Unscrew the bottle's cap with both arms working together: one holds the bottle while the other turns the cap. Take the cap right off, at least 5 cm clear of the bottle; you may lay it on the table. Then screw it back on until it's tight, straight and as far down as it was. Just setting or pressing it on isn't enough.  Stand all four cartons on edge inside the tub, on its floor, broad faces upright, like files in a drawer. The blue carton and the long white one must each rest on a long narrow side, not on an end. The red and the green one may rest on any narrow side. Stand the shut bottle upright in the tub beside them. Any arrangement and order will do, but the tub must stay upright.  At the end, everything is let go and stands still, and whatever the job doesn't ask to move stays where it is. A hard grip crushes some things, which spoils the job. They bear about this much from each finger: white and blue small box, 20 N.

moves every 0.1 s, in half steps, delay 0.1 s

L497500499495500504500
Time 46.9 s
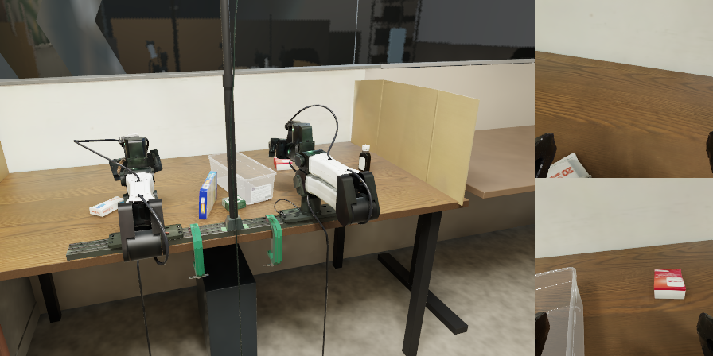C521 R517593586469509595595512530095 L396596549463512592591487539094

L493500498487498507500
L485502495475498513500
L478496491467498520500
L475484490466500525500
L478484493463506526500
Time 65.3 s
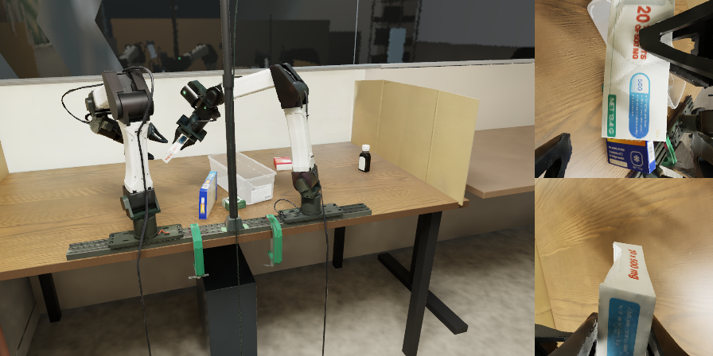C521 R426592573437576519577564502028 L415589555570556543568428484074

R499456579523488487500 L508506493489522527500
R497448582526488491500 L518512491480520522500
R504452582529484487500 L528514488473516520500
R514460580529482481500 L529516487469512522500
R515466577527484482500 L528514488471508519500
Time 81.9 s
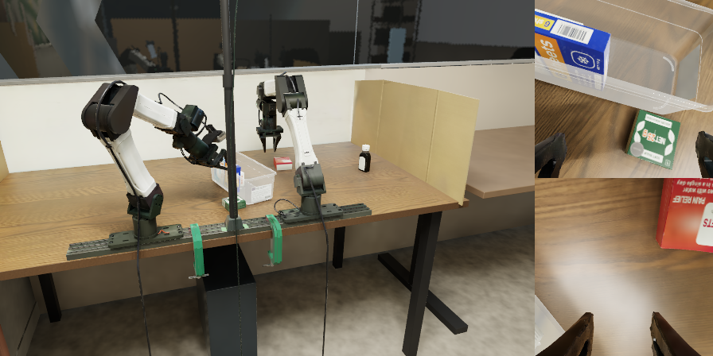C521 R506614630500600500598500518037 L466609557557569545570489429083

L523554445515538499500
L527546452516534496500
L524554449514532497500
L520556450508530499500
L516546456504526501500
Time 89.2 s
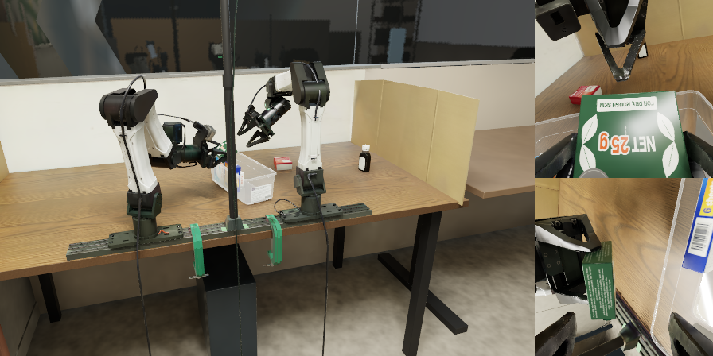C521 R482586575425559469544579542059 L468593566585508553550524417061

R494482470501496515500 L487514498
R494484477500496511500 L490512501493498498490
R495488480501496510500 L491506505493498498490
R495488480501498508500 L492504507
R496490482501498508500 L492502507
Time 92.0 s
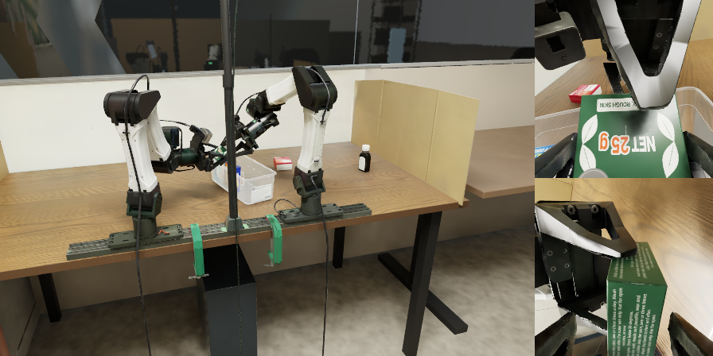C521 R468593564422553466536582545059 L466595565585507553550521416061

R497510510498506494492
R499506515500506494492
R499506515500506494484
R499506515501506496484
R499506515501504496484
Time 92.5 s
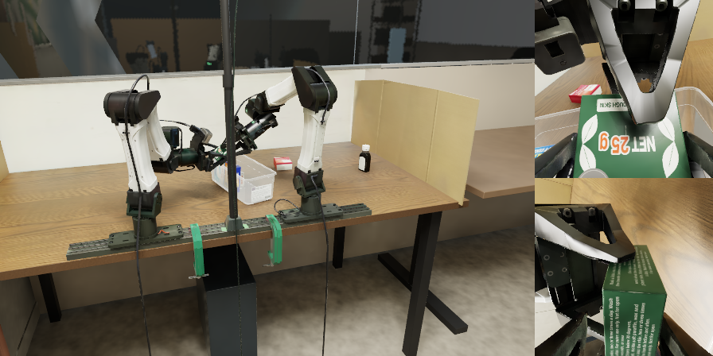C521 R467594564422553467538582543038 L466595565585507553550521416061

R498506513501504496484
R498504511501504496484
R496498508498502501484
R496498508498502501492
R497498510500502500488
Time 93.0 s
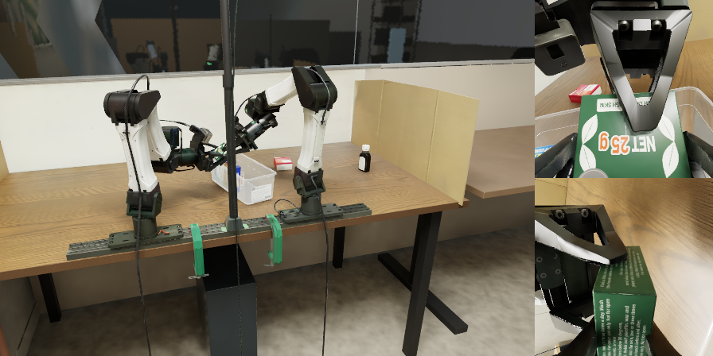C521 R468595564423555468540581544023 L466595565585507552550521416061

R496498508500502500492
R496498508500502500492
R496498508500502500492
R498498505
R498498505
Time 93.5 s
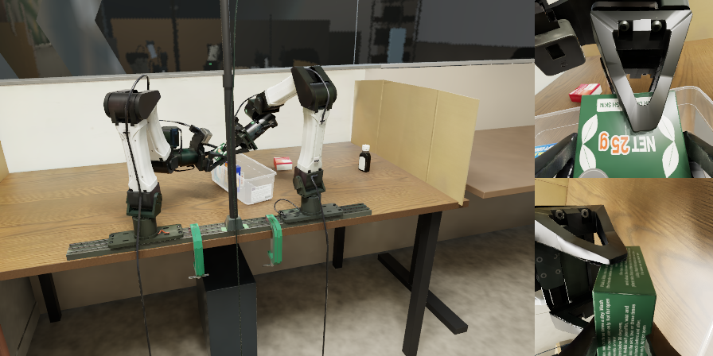C521 R467595565423555468539581543023 L466595566585508553550521416061

R498498505
R499498504
R499498504
R499498504
R499498503
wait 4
L502498499503500501525
L502498499502500499525
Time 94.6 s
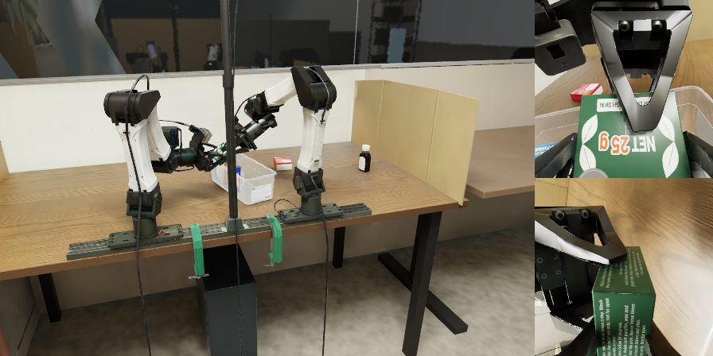C521 R467594566423555469540581543022 L466595566584507554551521417070

L502500499500500500515
R506506492
R506506492503494501490 L502504499
R506506492503494501490 L501504497
R504506492 L490504491
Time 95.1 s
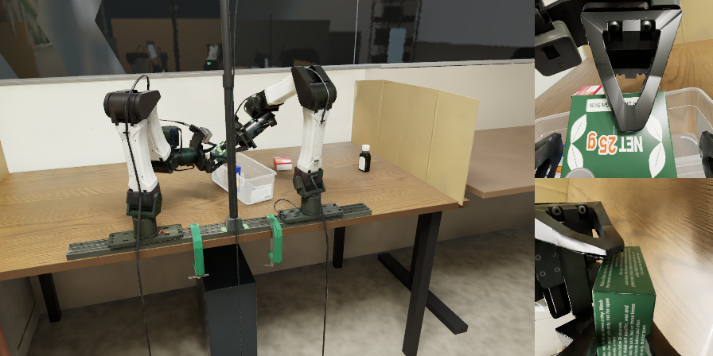C521 R467594566423555469541581543022 L466595566584507553551522417085

R502504493 L481504483
R502504495 L468506475
R502504495 L457514469
R502504495 L449512463
R501504496 L445508458
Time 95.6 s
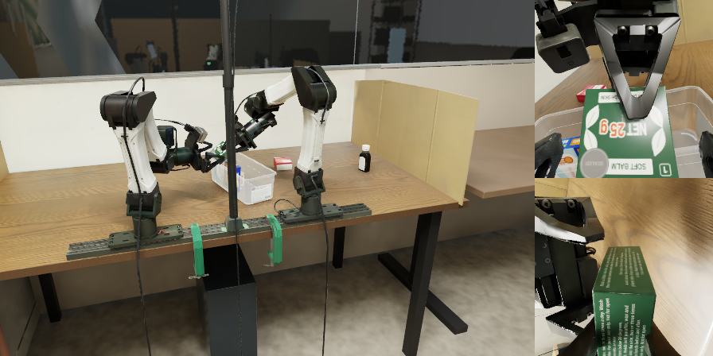C521 R467594566423555469540580545022 L460593563583506555553522418085

R502502499500502494490 L464506464498506501500
R502498506502502489490 L484508474498508501500
R507490519511506477490 L496514482496508499500
R508480535523508468490 L493516486496504499500
R511472543531510463490 L492516488
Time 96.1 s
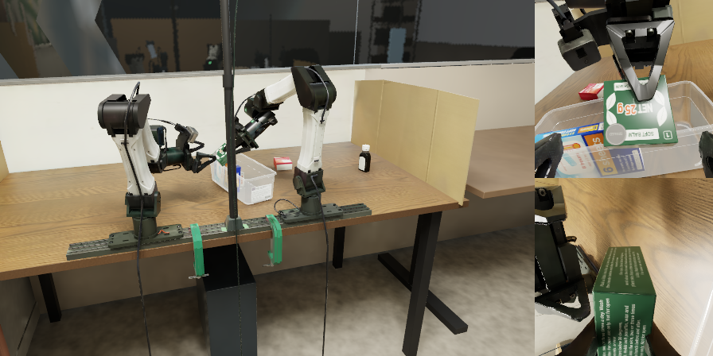C521 R469594566428563470548576544022 L456592560584506554551523417085

R516476545534510458490 L490516489
R526480544533512456490 L490514489
R531480544535514456490 L490514489
R540482541532514454490 L492514488
R546480539534514454490 L492514488
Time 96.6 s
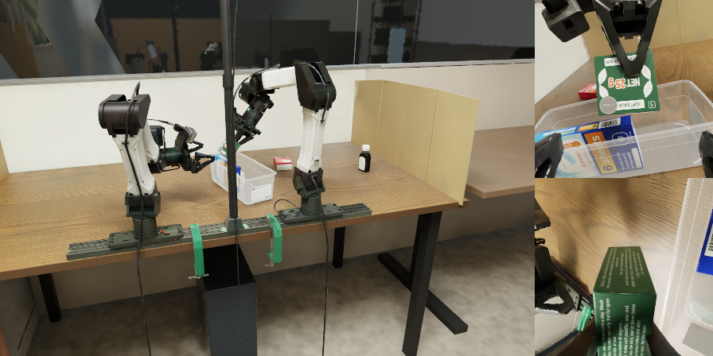C521 R474590569448583483567553552022 L455592559584506553551523417085

R552480539534514454490 L492514490
R556482537534514452490 L492514490
R564488530532514452490 L494514489
R567494527529512451490 L495514491
R566508519522510456490 L495512493
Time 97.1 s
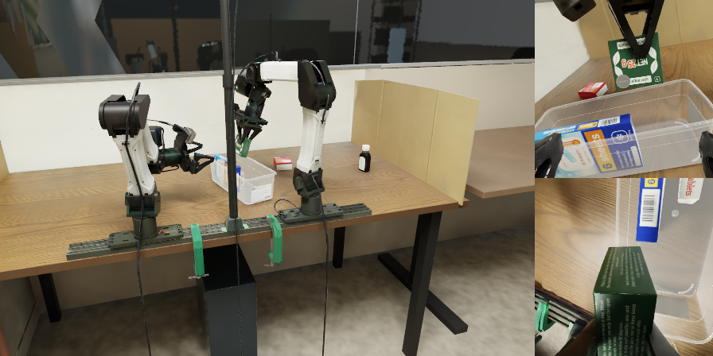C521 R486590570476597495581523554022 L454593559584506553551523417085

R556512514519508464490 L497508497
R548516510514506469490 L499506498
R543520502511506473490 L500504500
R533512503510504480490
R528510501509504484490
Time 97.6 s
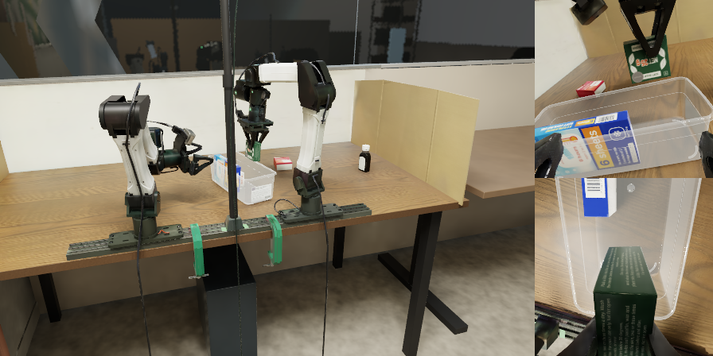C521 R493593570492600499584507554022 L454593558585506553551522417085

R523508500507504489490
R521510499507504489490
R519506500507504491490
R518506498507504491490
R518506498506504492490
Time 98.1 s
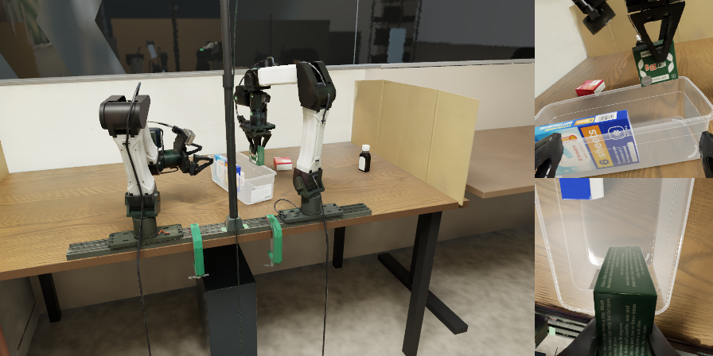C521 R496597569497600496584504554022 L454594558585506553551522417085

R516504498506502492490
R514500503508502493490
R511496507509502495490
R511496507509502497490
R508494506509502497490
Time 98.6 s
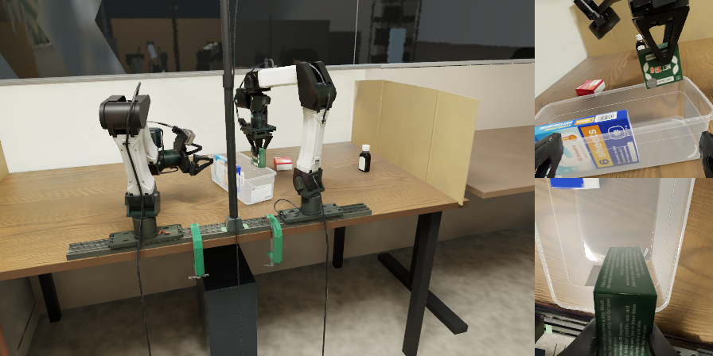C521 R497598568499600495584504554022 L454594558585506553551522417085

R510494505509502497490
R506494506508502497490
R504496505506502498490
hold
hold
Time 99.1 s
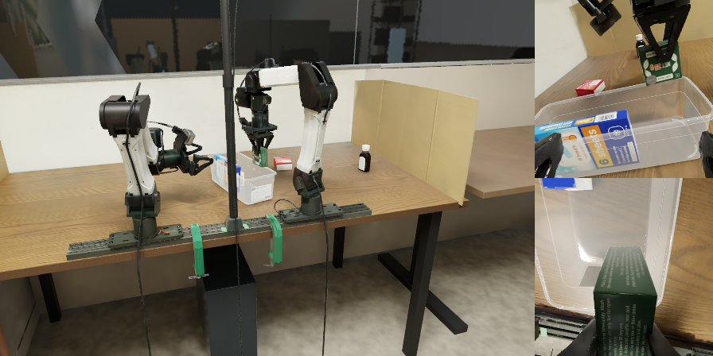C521 R498597568501600499585500553022 L454594558585506553551522417085

hold
hold
hold
R496512501
R492526503503500501490
R494552500
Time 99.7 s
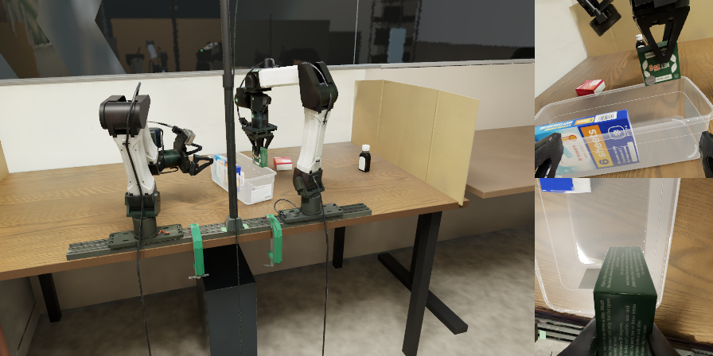C521 R497599569500600500585500553022 L454594558585506553551522417085

R499572498
R505558496
R505560496
R500568500
R503558497
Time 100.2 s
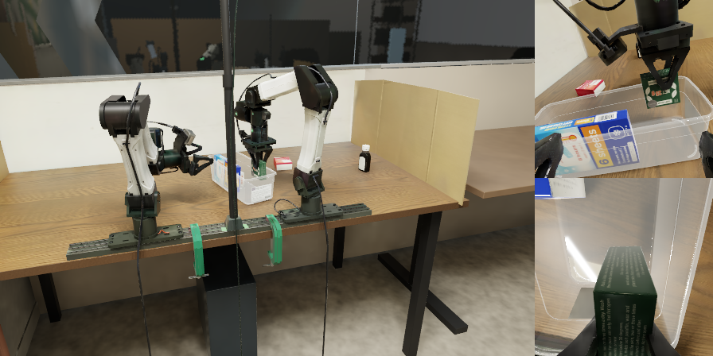C521 R496612569498600502585500553022 L454594558585506553551522417085

R506558494
R503562497
R505564496
R506558494494500496490
R505542496
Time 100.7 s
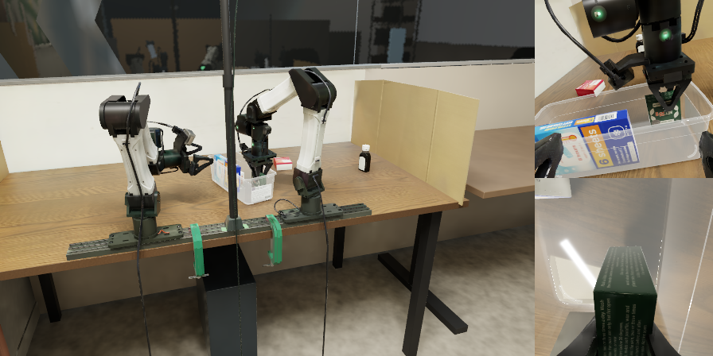C521 R497623569498600502585500553022 L454594558585506553551522417085

R505530496
R503520497
R501514497
R501512497497500497514
R501510497497500497510
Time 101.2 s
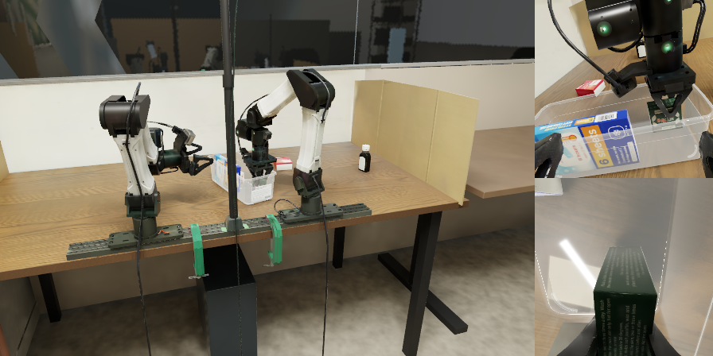C521 R497626569498600502585500553026 L454594558585506553551522417085

R502510499497500497505
R504510499
R496494506503500501500
R490476512506500506500
R490464512506500506500
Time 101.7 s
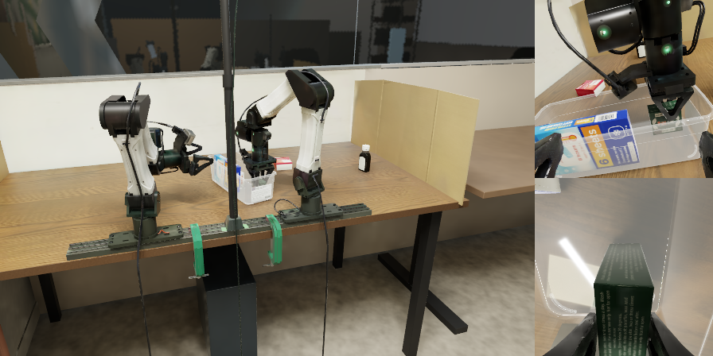C521 R497626569499600502585500553032 L454594558585506553551522417085

R490452512506500506500
R490438512506500506500
R490432512506500504500
R493434509503500503500
R494440506503500503500
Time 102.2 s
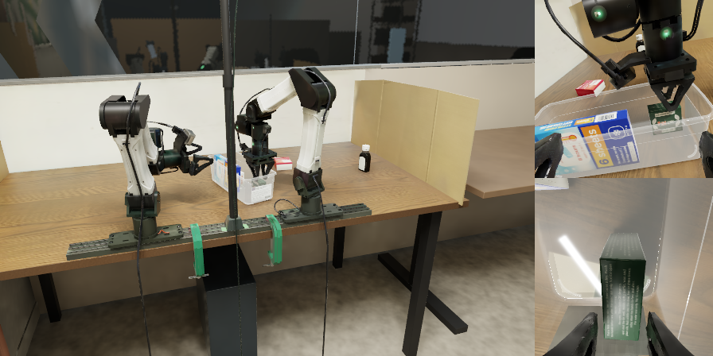C521 R498619568501600500585499553032 L454594558585506553551522417085

R522450503504502505500
R549458500506506506500
R557466499507506508500
R552470522504508505500
R544470546501508502500
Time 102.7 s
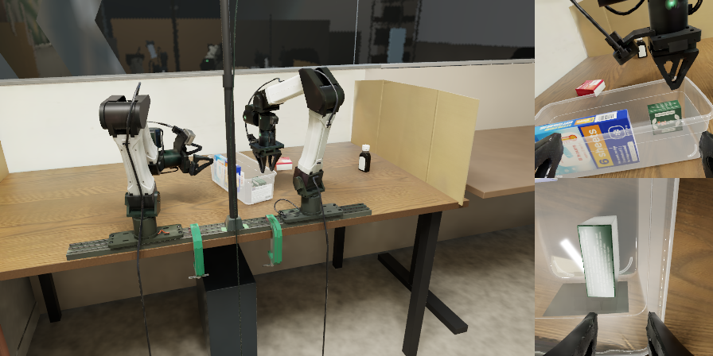C521 R506612568499600502588500548032 L454594558585506553551522417085

R536464564501510502500
R522460579503510503500
R516460586506508504500
R515462588504508505500
R517466588503508503512
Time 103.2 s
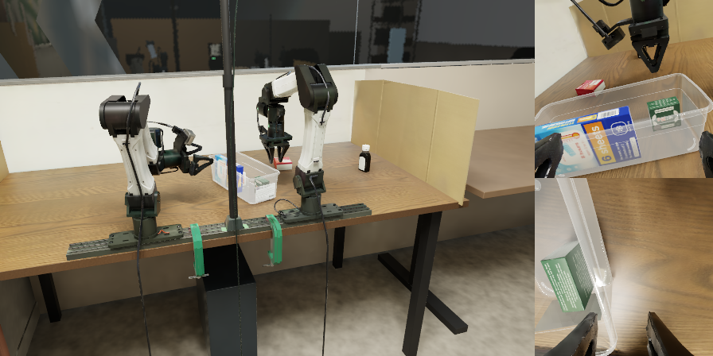C521 R512607583500600502593500538032 L454594558585506553551522417085

R517470589503508503512
R518474587503508503506
R519478589503510503511
R522482590503510503511
R524484589503508503505
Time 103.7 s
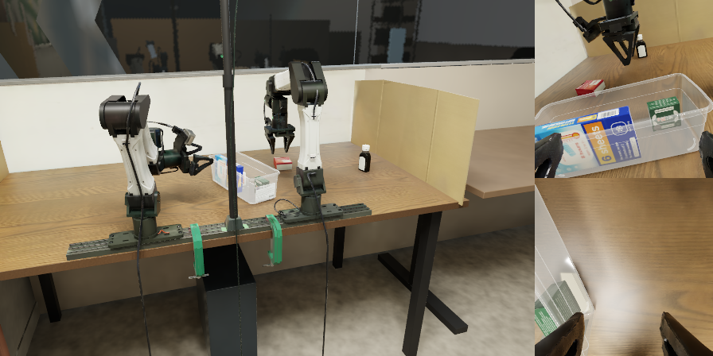C521 R516605601500600503596499530053 L454594558585506553551522417085

R525490587503508503511
R525496587503508503511
R525500587503508503505
R527506586503508503511
R527512586503508503511
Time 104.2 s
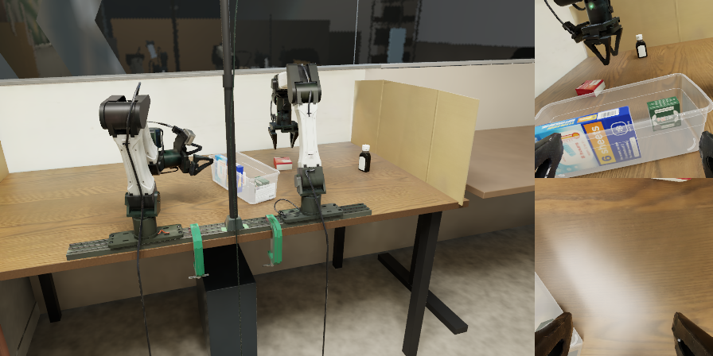C521 R520606618500600504598499522069 L454594558585506553551522417085

R526514584503508503505
R523522581503508503511
R519528578503508503511
R517532577503508501505
R509538571501506502510
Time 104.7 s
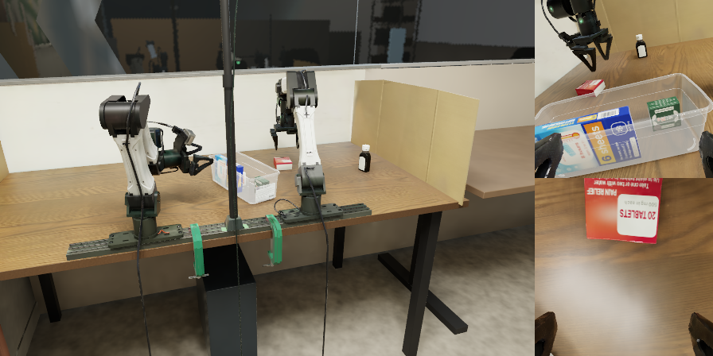C521 R524613634500600505599499517084 L454594558585506553551522417085

R501538563501506502510
R499534551503506501500
R500526540503506501500
R500516534503506501500
R496512531503504503500
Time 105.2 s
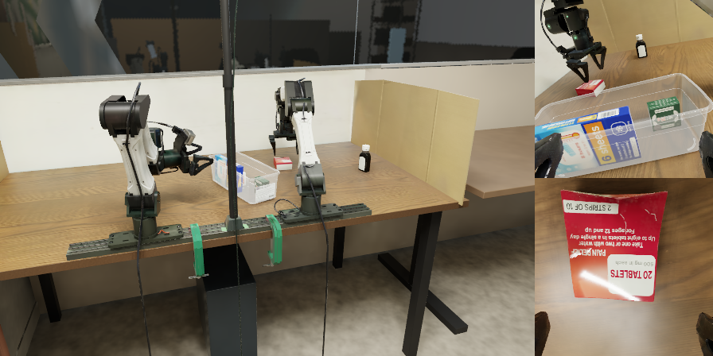C521 R523622643500600504599500514094 L454594558585506553551522417085

R496510525
R494510519
R493508517
R493508517
R490508519
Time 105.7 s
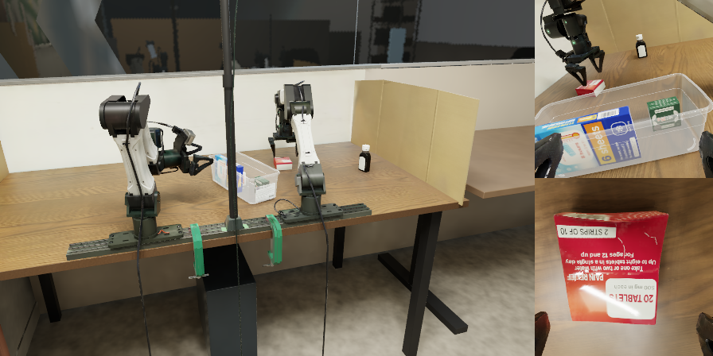C521 R523625645500600504599500513094 L454594558585506553551522417085

R488508519
R489504517
R492500513
R494496513
R494496513
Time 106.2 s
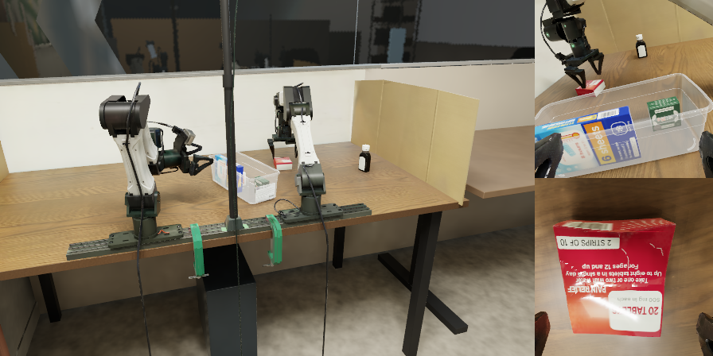C521 R522626647500600504599500513094 L454594558585506553551522417085

R496496512
R495496510
R496498508
R498498505
hold
hold
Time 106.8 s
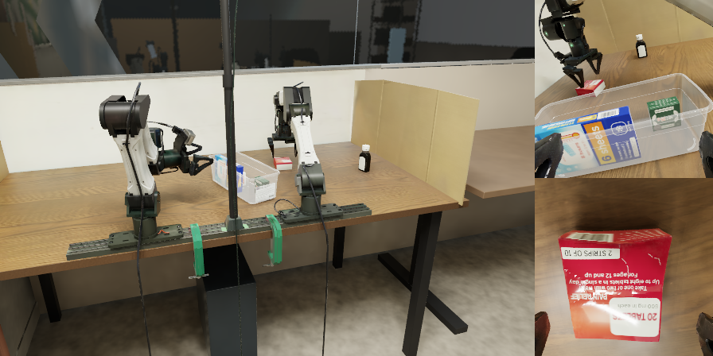C521 R522626648499600505599500513094 L454594558585506553551522417085

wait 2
R496514495497502499500
R492526490496502499500
R492542488493502498500
R491556486493500498500
R495558485493500498500
R500554483493500498500
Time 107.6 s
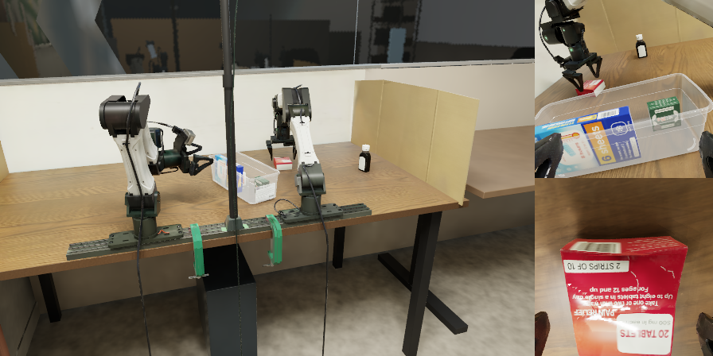C521 R520631649499600505599500512094 L454594558585506553551522417085

R503540484493500498495
R503530486493500498495
R502520489496500499486 L501498508496498499500
R502514493497500499489 L502494518493498498500
R502510493497500499484 L508484540485494495500
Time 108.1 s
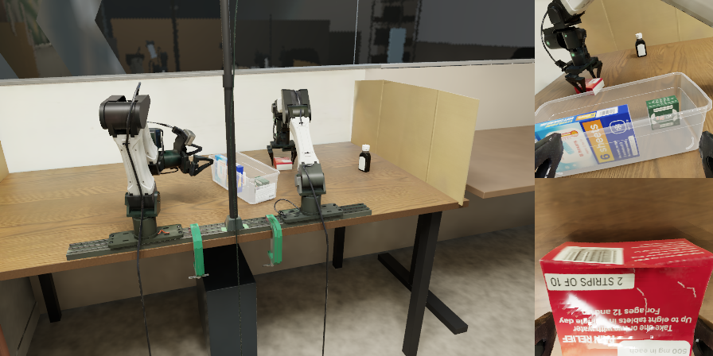C521 R520634648499600505599500512079 L454595558584508553551519416085

R502506495497500499484 L513472561482492492500
R502506495499500498484 L517468572477490489500
R503504497500500500486 L520468574474488488500
R503504497500500500487 L524468572474486488500
R502504495500500500488 L526468572474486488500
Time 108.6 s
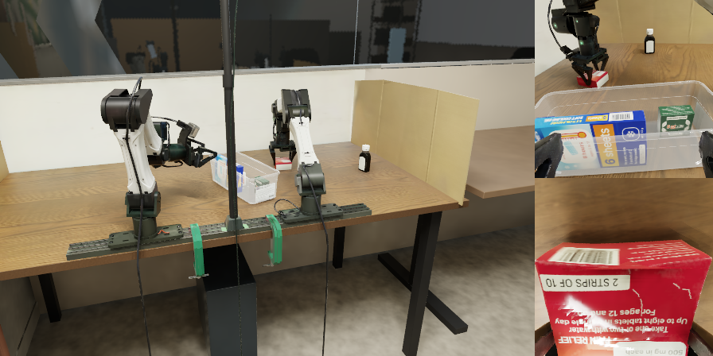C521 R520634648499600505599500512066 L456592570582513556556503417085

R502486495499500498492 L528470573474484488500
R502466495499500498492 L528470573474484486500
R500436494500508506492 L530470566474484488500
R494412502507514513490 L530472561476484487500
R494412506509516514490 L526472550483486489500
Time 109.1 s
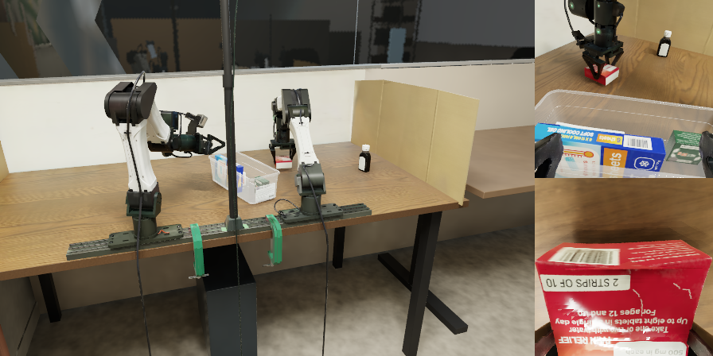C521 R520630646499600501600501510065 L461590583578519560563485424085

R487408500510522522490 L529474551481486490500
R486400497511530530490 L535474556477484489500
R486396490511538536490 L543470561476484487496
R488396485510542541490 L547468560476482487500
R487406475504542541490 L548470557476480487495
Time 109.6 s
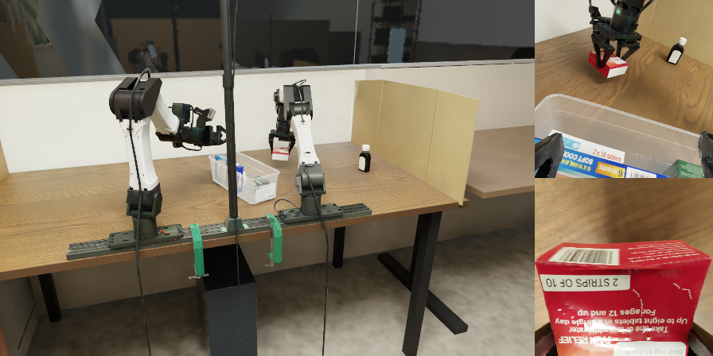C521 R517619645484599504598516493065 L468588593573526563568470433082

R484418472500540542490 L550470556476480487500
R481424471497540544490 L550470556476478487500
R480424469497540546490 L551470554476478487500
R480420469497540546490 L556470550476476487500
R479418465495538546490 L557470547479476488500
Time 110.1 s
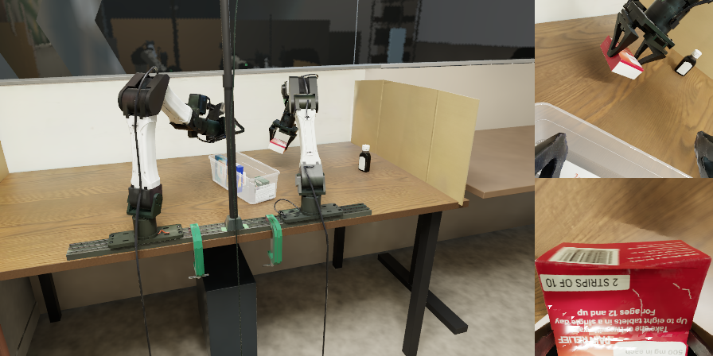C521 R514610640463593507587537468065 L477586602567535565574456449079

R479418465493536547490 L560470542479474488495
R480422462493536547490 L559470540481474488495
R481424460492534548490 L562470537481472488500
R483426457491532546490 L560472532483472487500
R487436469494524536490 L545476524488478490500
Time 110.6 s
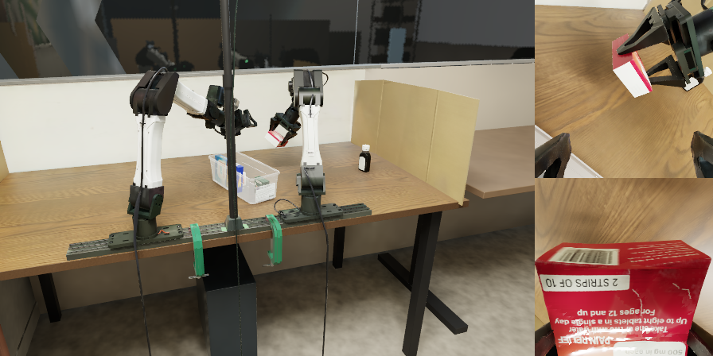C521 R511601634443581512565554447065 L489584609559544568578447467075

R487442471494520532490 L538476518490480491500
R490448472496516529490 L536478517491482493500
R492450471495516527490 L539478514493484492500
R496450476498514524490 L538478510495486491500
R495454480500510519490 L531482508495488493500
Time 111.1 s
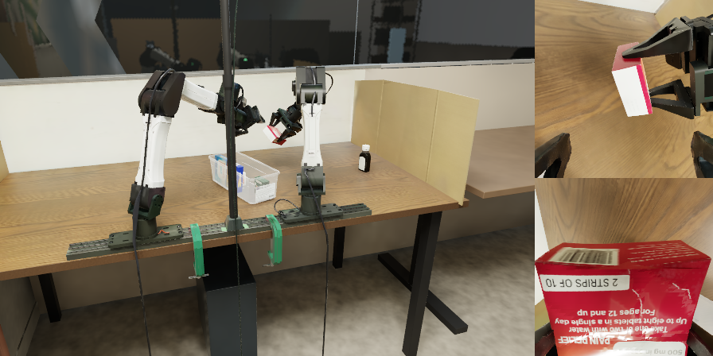C521 R509596630433573514550558436065 L495583611553547570579443479075

R497456480500508519490 L530482506498488494500
R497460480502508516490 L530482506498490494500
R499460479502508516490 L531482504498490494500
R499460479502508516490 L529482504498492494500
R500462483503506514490 L525484504498494494500
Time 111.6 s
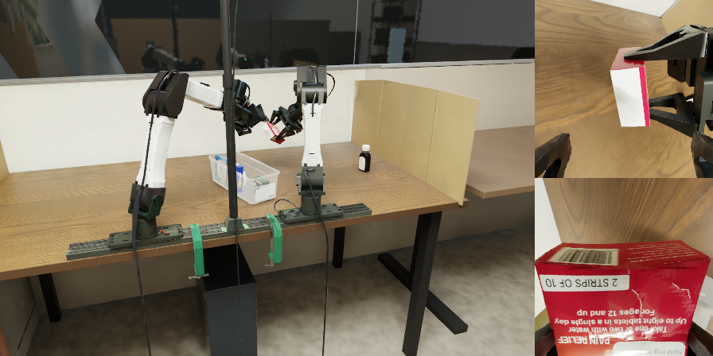C521 R509594628429568515542560432065 L498583612549549572580441485075

R502466487504504511490 L520484503501496496500
R500470489506502506490 L518484502
R502472489506502506490 L517486500
R503472490506502506490 L517486500
R503472490506500506490 L517486500
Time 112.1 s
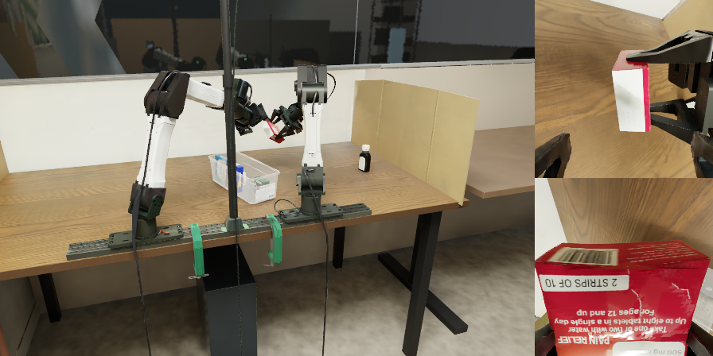C521 R508593627427567516540560431065 L498582612549549572579441487075

R502476493506500504490 L515488499
R500486494 L508492499
R499496496
hold
hold
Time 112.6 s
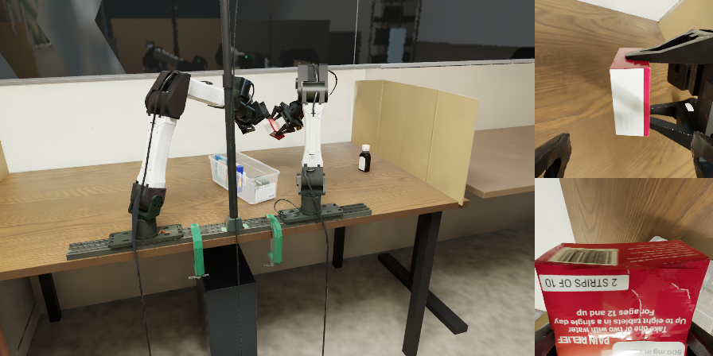C521 R509589626426564518538563432065 L500581612549548573579440487075

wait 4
L509504514501500497500
L516510528
L524520538502502493500
L525522540502502493500
L521518535502502493500
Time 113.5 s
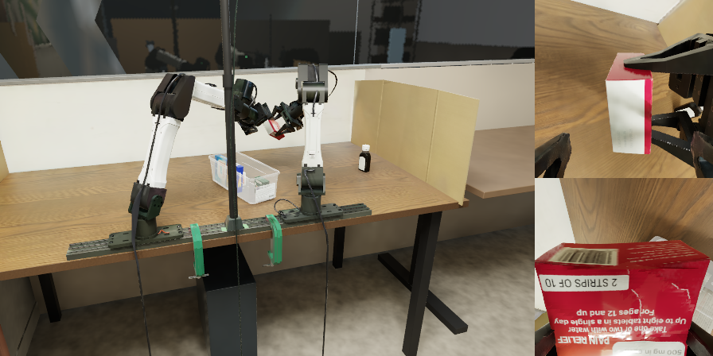C521 R509589626426564518538563433065 L504584618549547573578439487075

L514506527502502493500
L512500521502502493500
L510498522502502495500
L509500520
L509504518
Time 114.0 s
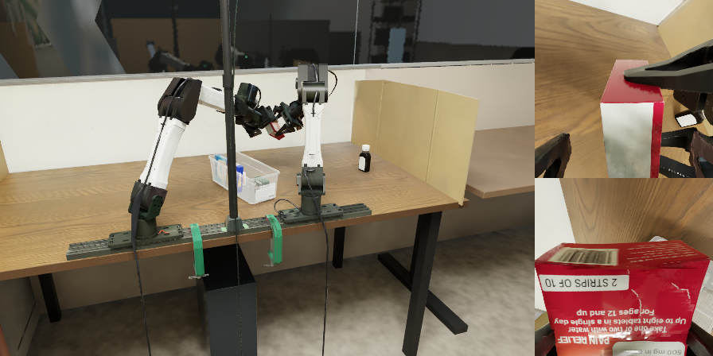C521 R509589626426564518538563433065 L507586622550546574577438486075

L507504514
L507504513501502496492
L507504513501502496492
L503500508501502497487
L500496500501502497490
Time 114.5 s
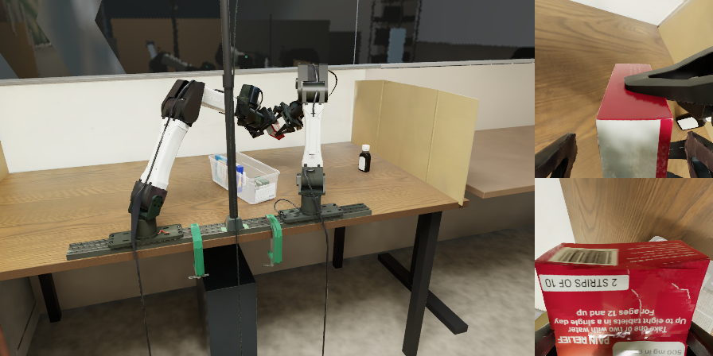C521 R509589626426564518538563433065 L508588624550546574577438487062

L497492499501502497484
L497494499501504497484
L499492498501504497484
L497494499501502497484
L497492499501502497484
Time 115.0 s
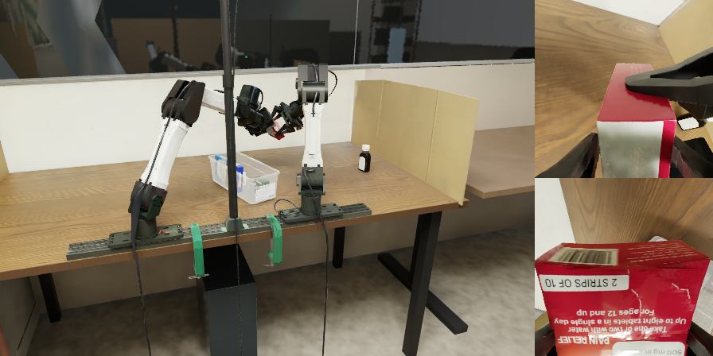C521 R509589626426564518538563432065 L508588624550546573577437486033

L497494499501502497486
L496494499501502497487
L496496499500502500490
L497498499500502500492
L497498499500502500492
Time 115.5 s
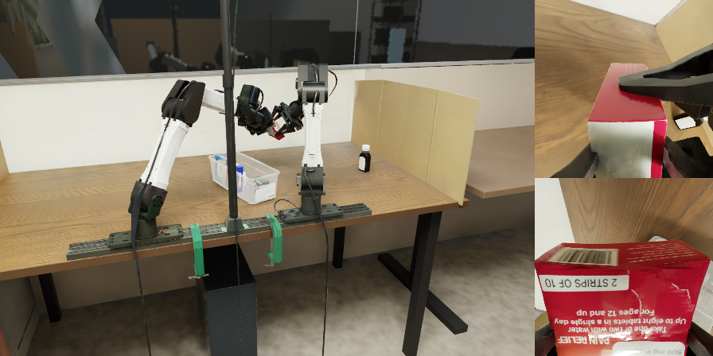C521 R509589626426565518538563432065 L509587624551545573576437486028

L499498498500502500492
hold
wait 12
R500500500502500499525
R500500500502500499525
R502500499500500500515 L498494501
